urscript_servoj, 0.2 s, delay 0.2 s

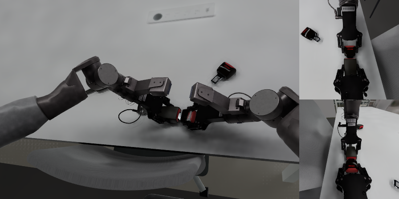R joints 45 45 -74 -75 37 -4 45, 437 -65 21, 11 84 -53, 99 -13 0, 50. L joints -65 29 86 -74 -24 23 -55, 447 8 21, -7 -52 -85, -99 12 0, 50. Camera 157 -194 689, 43 35 -83, 17 -94 -31
servoj([0.7926, 0.7905, -1.2943, -1.3062, 0.6539, -0.0747, 0.7850]) # right
rq_move(72) # right
servoj([-1.1265, 0.5039, 1.4970, -1.2925, -0.4174, 0.3991, -0.9568]) # left
rq_move(75) # left

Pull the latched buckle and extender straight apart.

servoj([0.7918, 0.7878, -1.2947, -1.3021, 0.6538, -0.0793, 0.7844]) # right
rq_move(1) # right
servoj([-1.1200, 0.5096, 1.4956, -1.2969, -0.4214, 0.3984, -0.9482]) # left
rq_move(1) # left
